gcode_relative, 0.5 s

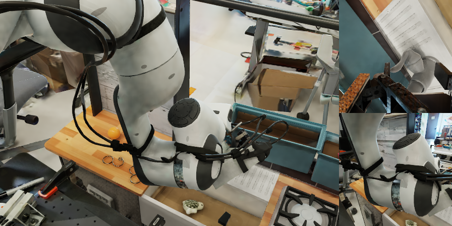R 673 -140 207, 57 -15 -81, -67 48 -57, 68. Camera 80 -349 882, 61 45 -65, 60 -80 0

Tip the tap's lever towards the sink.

G91 G1 X-20.0 Y0.0 Z-9.6 A0.0 B0.0 C0.0 S67.7
